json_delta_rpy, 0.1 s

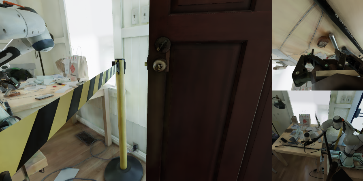R 215 657 61, 41 30 -87, -58 82 1, 87. Camera -12 -705 325, 77 57 -28, 59 -81 -1

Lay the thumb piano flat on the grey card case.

{"arm": {"position": {"x": 0.8, "y": -0.6, "z": -0.1}}}
